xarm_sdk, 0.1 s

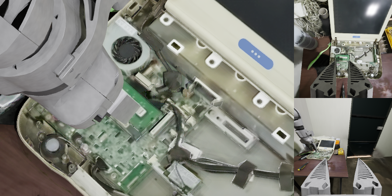R 361 -263 213, 94 0 -34, 1 -100 3, 119. L 662 74 81, 27 -2 -96, -7 -100 0, 47. Camera 447 -143 804, 30 23 -93, 60 -80 -1
right.set_servo_cartesian([360.7, -262.8, 212.8, 174.8, -70.2, 5.4])
right.set_gripper_position(840)
left.set_servo_cartesian([662.3, 73.5, 80.7, 179.9, -15.8, -4.2])
left.set_gripper_position(335)

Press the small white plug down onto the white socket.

left.set_servo_cartesian([658.8, 75.6, 79.8, 179.9, -15.3, -4.1])
left.set_gripper_position(339)
